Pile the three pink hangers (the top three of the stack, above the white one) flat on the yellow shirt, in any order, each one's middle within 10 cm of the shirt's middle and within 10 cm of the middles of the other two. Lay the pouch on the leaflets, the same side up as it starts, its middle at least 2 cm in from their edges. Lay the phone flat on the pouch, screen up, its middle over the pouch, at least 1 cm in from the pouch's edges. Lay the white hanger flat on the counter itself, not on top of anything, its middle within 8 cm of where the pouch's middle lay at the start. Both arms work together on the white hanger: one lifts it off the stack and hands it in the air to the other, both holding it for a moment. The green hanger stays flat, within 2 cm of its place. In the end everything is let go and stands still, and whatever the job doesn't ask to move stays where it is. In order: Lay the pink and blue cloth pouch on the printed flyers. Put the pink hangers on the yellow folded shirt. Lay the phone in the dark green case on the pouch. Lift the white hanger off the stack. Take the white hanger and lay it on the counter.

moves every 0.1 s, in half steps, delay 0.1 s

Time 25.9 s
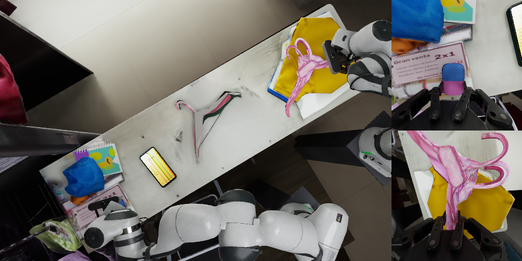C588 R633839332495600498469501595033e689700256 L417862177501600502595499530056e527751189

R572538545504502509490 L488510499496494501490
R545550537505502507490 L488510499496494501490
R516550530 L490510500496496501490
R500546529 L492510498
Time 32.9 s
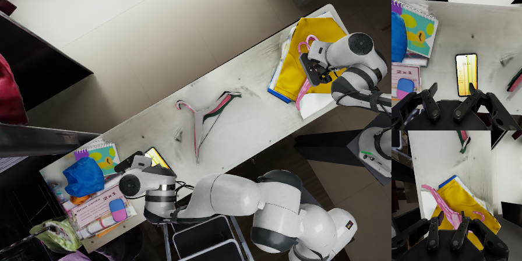C588 R605830321491600500456496590050e685700255 L449852220501600500582500557089e552727206

R313522455499480487500 L538490529500488502500
R313524455499480485500 L515488507500492502500
R311524455501480486500 L499488494500492502500
R310528453501482488500 L492486490500494502500
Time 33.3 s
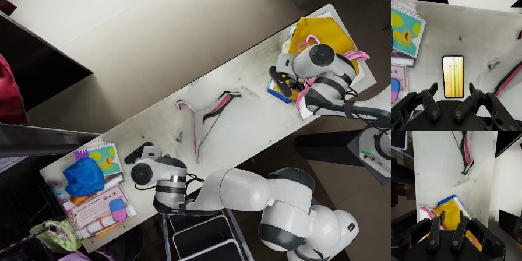C588 R580830312495600499445498584045e671703261 L456852226501600500580499560089e557724208

R308534452501482488500 L490488491
R308542450501482488500 L489488493
R308548450503484488500 L491488496
R310556451503486488500 L491488496
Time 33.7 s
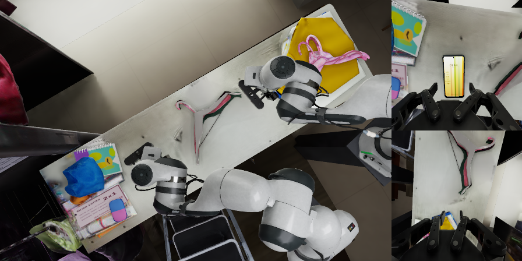C588 R558830305498600499436499577045e658708266 L456852226501600500579499561089e557724207

R314562452502488490500 L492490498
R335562458502492490500 L496494501
R354562467502494492500
R388554479504498493500
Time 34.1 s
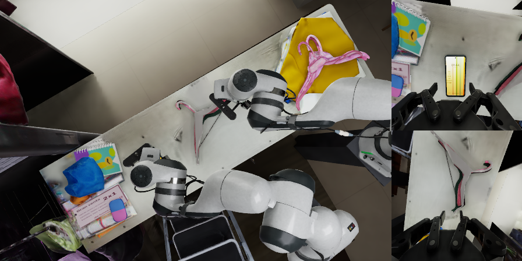C588 R531835295501600499429501570045e639720270 L455850225500600500578500562089e557723207

R417546485503502495500
R446536492503504495500
R466530496503504495500
R480526498503504495500
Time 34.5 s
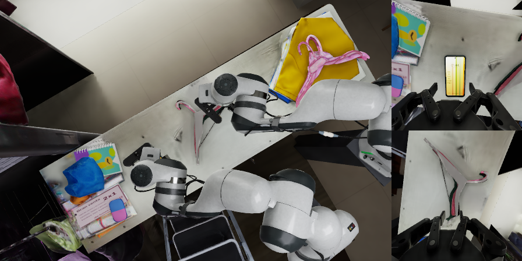C588 R521838293502600499427502569045e630729271 L455850225500600500578500562089e557723207

R484526496505504497500
R487526495505504497500
R487528495505504497500
R487526493
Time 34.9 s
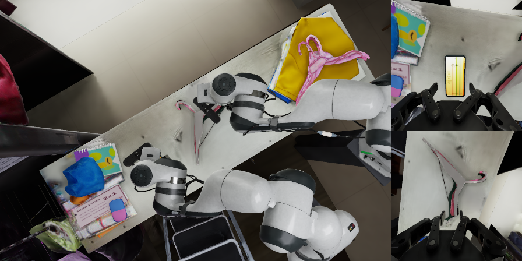C588 R520838294503600500428502569045e629730272 L455850225500600500578500562089e557723207

R487522495
R492512498
R496502501
R502494502
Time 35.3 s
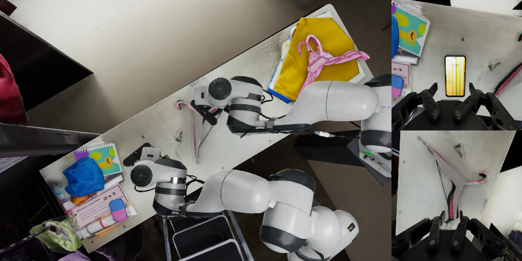C588 R518842293504600501429502570045e627733272 L455850225500600500578500562089e557723207

R503492503
R506492501
R506496499
R508496500
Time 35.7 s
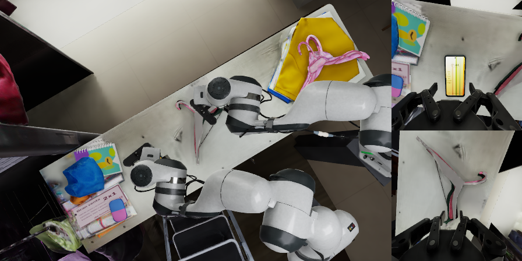C588 R518842293504600501429502570045e626733272 L456850225500600500578500562089e557723207

R508496500
R506496499
R506496499
R506498499
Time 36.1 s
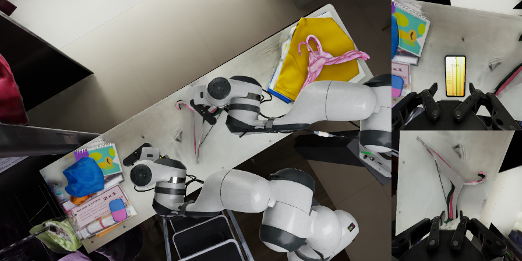C588 R518841293504600501429502570045e626733272 L455850225500600500578500562089e557724207

R506500499
R506500499
R506502499
hold
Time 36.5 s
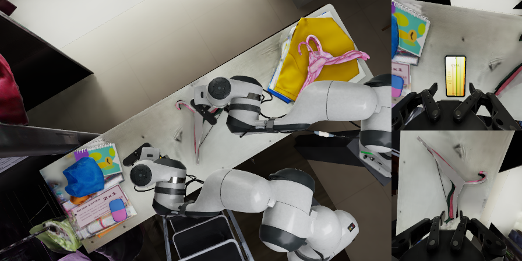C588 R518841293504600501429502570045e627733272 L455850225500600500578500562089e557724207

hold
hold
R496500501
R496500501
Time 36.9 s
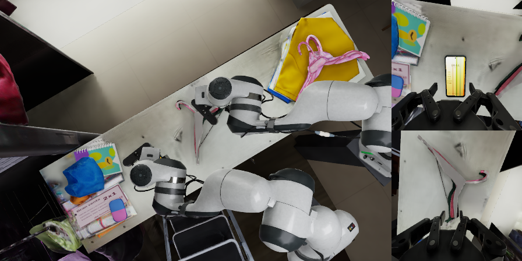C588 R519841293504600501429502570045e627732272 L455850225500600500578500562089e557724207

R493510503 L500510500
R489518502 L500518502
R487544503 L497544503
R482568506 L496568507
R482582506 L493578511
R484588509 L489582512
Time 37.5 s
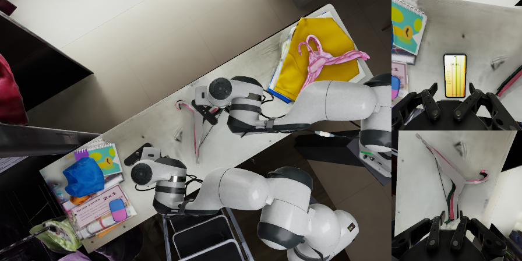C588 R519845293504600501429502570045e626733272 L456855224501600497579501562089e556726209

R484574509 L487566511506498501500
R486558509 L487550511508498502500
R486540507 L489534512510498502500
R486530507 L491526512509498504500
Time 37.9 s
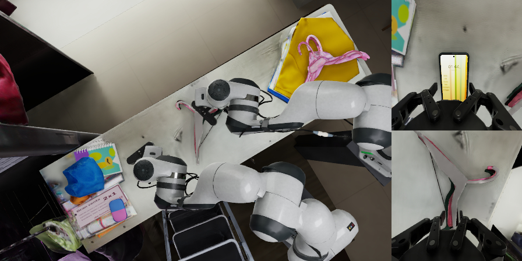C588 R519855293504600500429503570045e624738273 L456865224502600495578502562089e552731211

R490522506 L497518512510500502500
R492518506 L502512511510500502500
R492516506 L502510509510500502500
R492514506 L500508508510500502500
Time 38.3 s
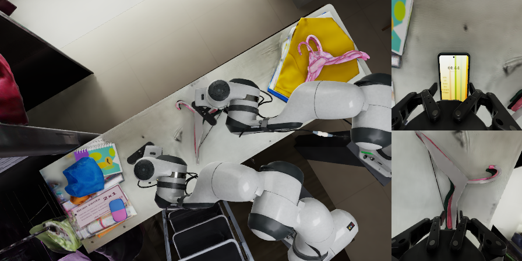C588 R519856293504600500429503570045e623738273 L456866224501600495578502562089e551732212

R492514506 L500508508510500502500
R492514506 L500508508510500502500
R492514506 L500508508510500502500
R493512505 L500508508510500502500
R493510503 L503506505508500502500
R492504500 L504504501
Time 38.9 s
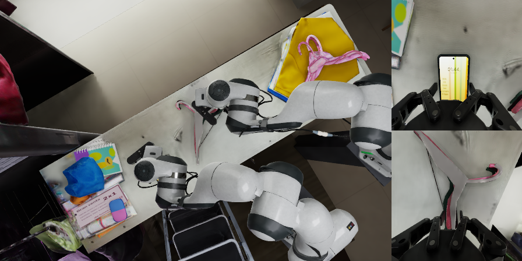C588 R519858293504600501429502570045e623739273 L456867225500600498578501563089e551732212

R492500500
R492496500 L503496503
R494496501 L503494505
L503494503
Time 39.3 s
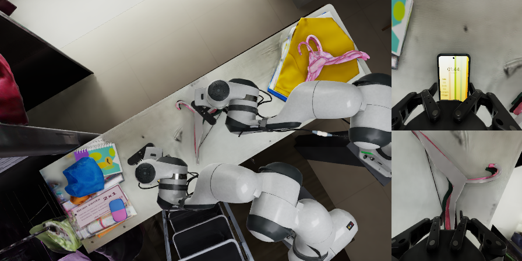C588 R518858294503600501429502570045e622740274 L456868225500600499578500562089e551732211

L502494502
L502494502
R504502499 L502494500
R504500499 L502496500
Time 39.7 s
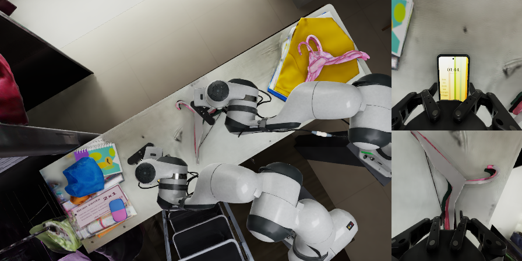C588 R517858294503600501429501570045e622740273 L456868225500600500578500562089e551732211

L504498499
L504500499
hold
hold
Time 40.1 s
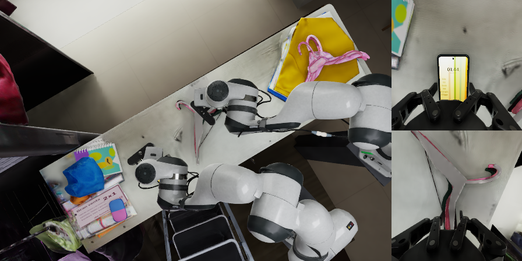C588 R518858294504600501429502570045e622740273 L456867225500600500578500563089e551731211

hold
hold
R500500500498500500460 L500500500500500500460
R500500500498500500460 L500500500500500500460
R500500500500500500460 L500500500500500500460
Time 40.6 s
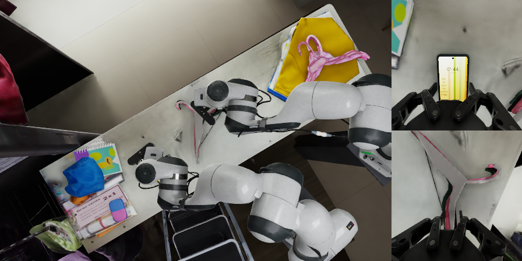C588 R518858294504600501429502570035e622740273 L456867225500600500578500563085e551731211

R500500500500500500474 L500500500500500500460
R500500500500500500483 L500500500500500500460
R500500500500500500483 L500500500500500500460
R500500500500500500483
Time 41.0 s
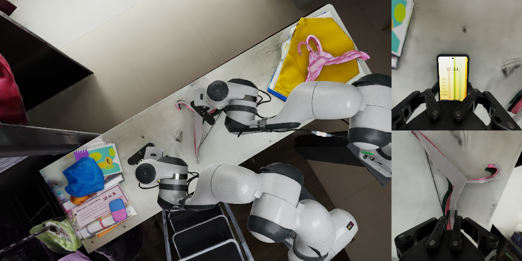C588 R518858294504600501429502570018e622740273 L456867225500600500578500563081e551731210

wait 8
R500492500 L500488500
R500484500 L500478500
R498460498 L497448497
R499438494 L495420493
R498418471500504502490 L475400468498490500490
R498406446498510502490 L456392443496478499490
R494414402497526503490 L424410409494452499490
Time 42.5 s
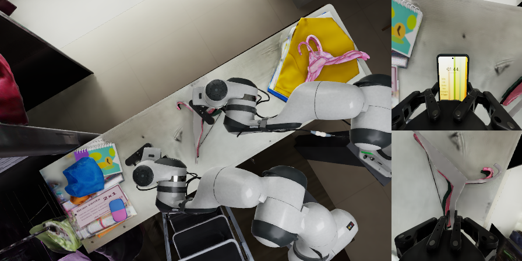C588 R516852293504600502430501571018e623738272 L455859225500600502577498564081e553728208

R489430366497540503490 L397430384494432501490
R486448345497550505490 L379462372492416500490
R488462335497554505490 L370484368492408498490
R493470359495548503490 L363506370492404498490
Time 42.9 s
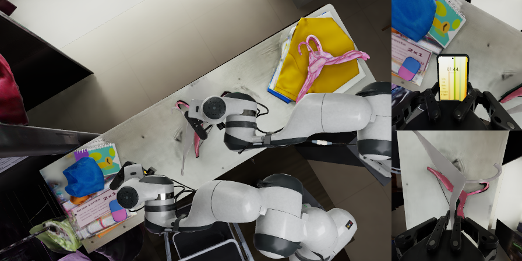C588 R512842275501600502445499583018e624734265 L444847209500600503552498585081e550727203

R500474385495540503490 L356520377494404499490
R504478427496526501490 L361536390492420498490
R506480456498518502490 L371544401492434498490
R506484481496510501490 L392556424494458499490
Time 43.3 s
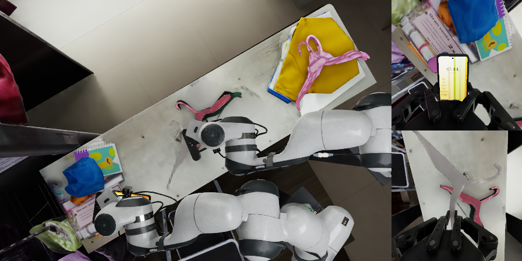C588 R510840257500600502461499592018e623733258 L428847190500600502509498600081e539736198

R508486492496506501490 L412562445494474501490
R509486498 L437560471496486501490
R509486498 L457554490496492499490
R509486496 L471546502498494500490
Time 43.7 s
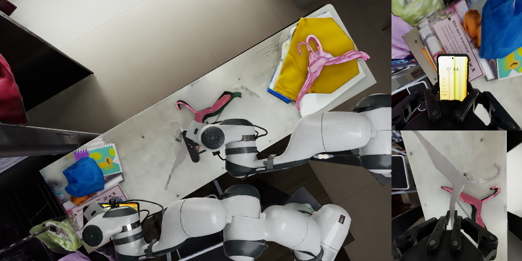C588 R510839256500600502463499593017e624733258 L417854180500600501496499600081e530748194

R508486494 L479538503
R509488496 L483534502
R511492498 L482532498
R511498498 L480524498
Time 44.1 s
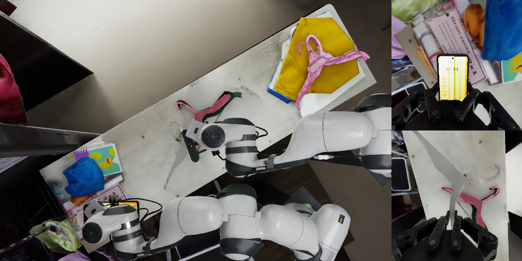C588 R510838255499600500465500594017e624732258 L417859181501600501496499600081e528752194

R510502500 L478520497
R506504499 L478516497498494502490
L478514497498494502490
L480512498
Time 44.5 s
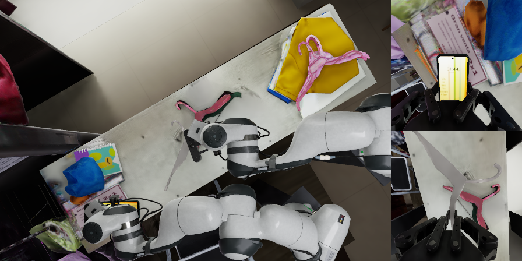C588 R511837255500600500465500594017e625731258 L417860181501600501496499600081e528753193

R494500501 L482512496
R494500501 L488510497
R494500501 L494504499
R494500501
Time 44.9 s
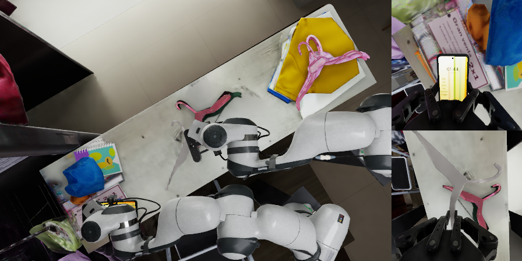C588 R512838255500600500465500594017e625731258 L414862180500600500494500600081e527756193

R496500499 L504496501
L506494501
L506494499
L506496499
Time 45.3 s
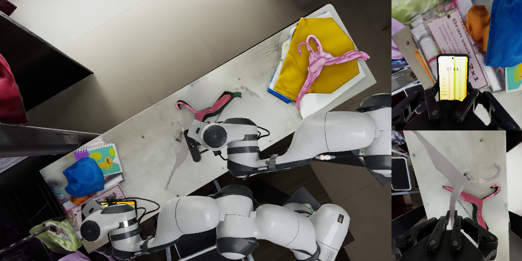C588 R511837255500600500465500594017e625731258 L413862180500600500494500600081e526757192

L507496497
L505496497
L504496499
L504496499
L504496499
L504496499
L504498499
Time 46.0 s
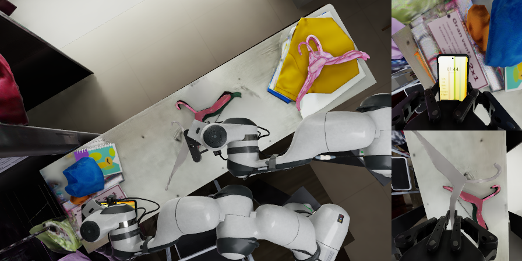C588 R511837255500600500464500593017e625731258 L414862180501600500494500600081e526756192

L504500499
L505502497
L505502497
hold
hold
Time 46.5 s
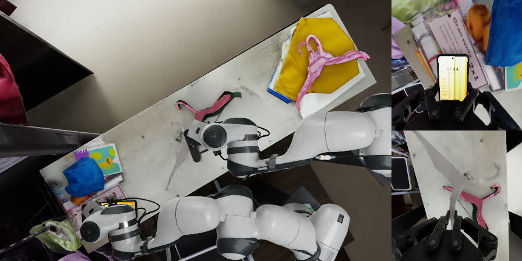C588 R511837255500600500464500593017e625731258 L414862180501600500493500600081e526756192

hold
hold
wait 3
L500500500500502502514
L498500500500502502509
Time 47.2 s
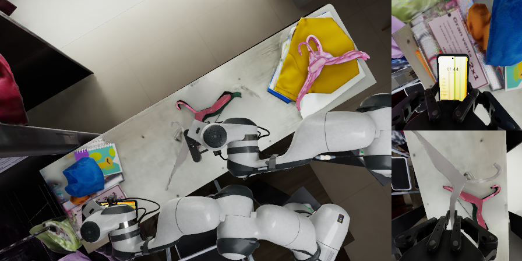C588 R511837255500600500464500593017e625731258 L414862180501600500493500600081e527756192

L498500500500502502509
L498500498500502502507
hold
L502506498
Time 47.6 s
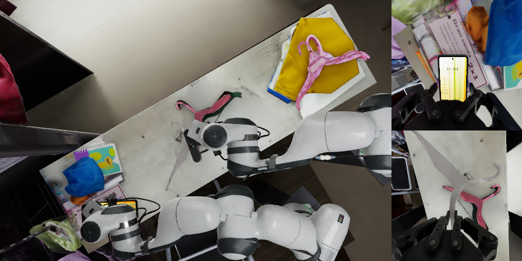C588 R511837255500600500464500593017e625731258 L414861180500600500493500600090e527755193

L502508500
L500506500
hold
hold
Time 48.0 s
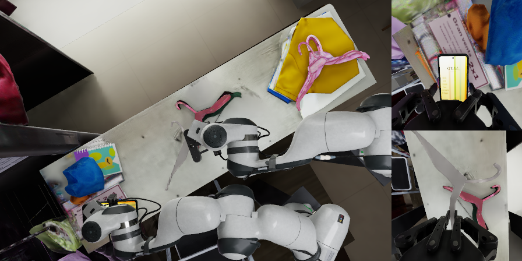C588 R511837255500600500464500593017e625731258 L415862180500600500494500600090e527755193

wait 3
L498492500
L498482500
L502452502
L505424503
L534398520500480498494
L566382534501460496495
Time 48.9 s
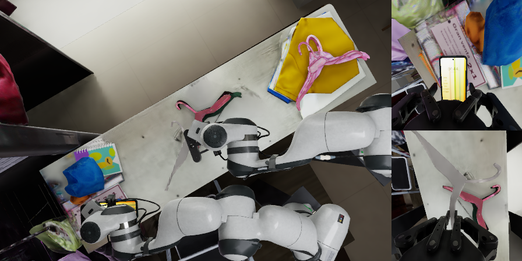C588 R511838255500600500464500593017e625731258 L413857181499600500494500600090e529752193

L603388550501434496479
L629402562501418496485
L643424565501408494471
L644442563501404496485
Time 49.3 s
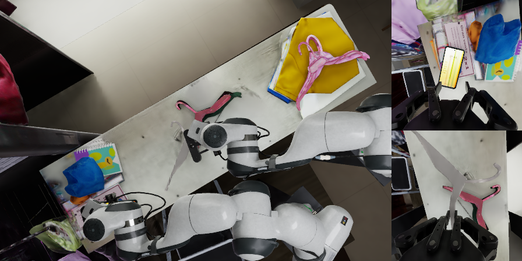C588 R511838255500600500464500593017e625731258 L421842186499600500471500596070e536740197

L640452559500400498474
L635454555500400500487
L640452561502404500489
L647450568502406502500
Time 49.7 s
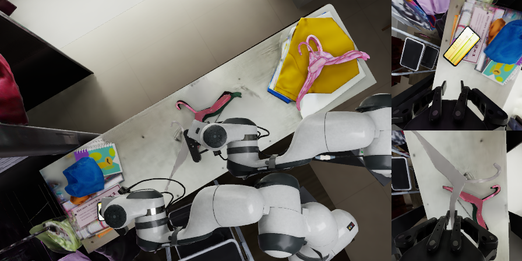C588 R511838255500600500464500593017e625731258 L442834198501600498425502566043e554724204

L641462567503430503500
L635476566505452503500
L601506550506474501500
L573528531506484501500
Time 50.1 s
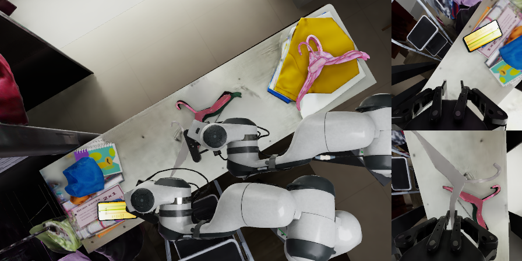C588 R511838255500600500464500593017e625731258 L462830209500600497408502539043e570714203

L537534510506490501500
L509532498503490503500
L494522501503490503500
L484516507505490503500
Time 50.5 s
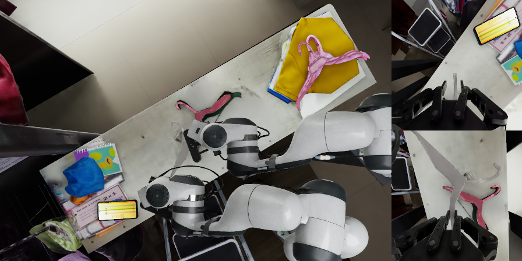C588 R511838255500600500464500593017e625731258 L471837211501600498407502537043e574711201

L482506506505490503500
L483500504505492503500
L483498504503492503460
L481496504503492503460
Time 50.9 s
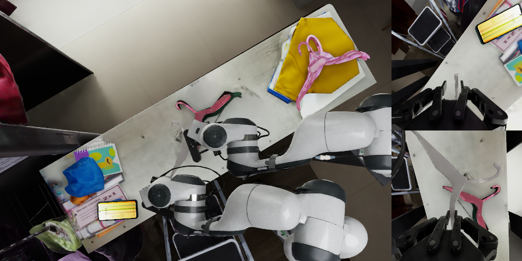C588 R511838255500600500464500593017e625731258 L472839211502600498407502537043e573711201

L480494506503492505460
L480494506505492505473
L486496507504492501489
L486496507504492501491
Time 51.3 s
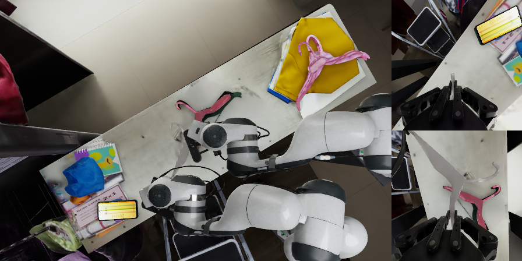C588 R511838255500600500464500593017e625731258 L471839211500600498407501537009e573711201

L487496505504494501491
L487494505502494500491
L488494506
L489494504
